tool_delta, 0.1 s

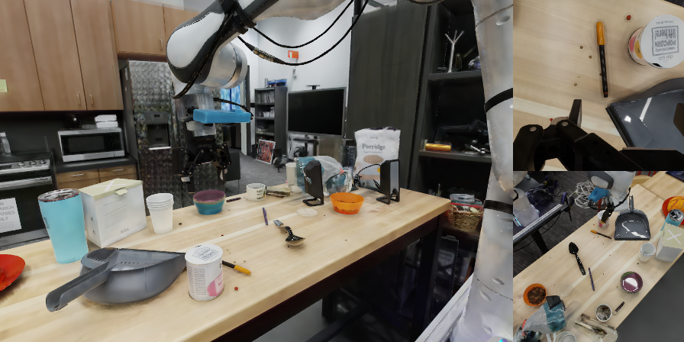R -119 190 599, 12 98 -16, -65 -4 -76, 89. Camera 385, -1 24 97, 100 2 0

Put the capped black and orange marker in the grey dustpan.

R495497538504499495500
